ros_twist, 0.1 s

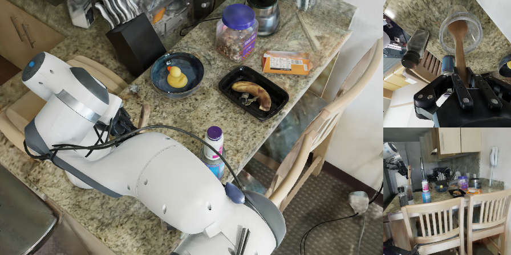R 524 155 232, -2 -49 -87, 100 1 -3, 25. Camera -87 154 1124, 56 -13 -82, -23 -97 0

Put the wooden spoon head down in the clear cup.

twist: {linear: {x: -0.001, y: 0.002, z: -0.030}, angular: {x: 0.04, y: -0.01, z: 0.01}}
gripper: {position: 0.000}
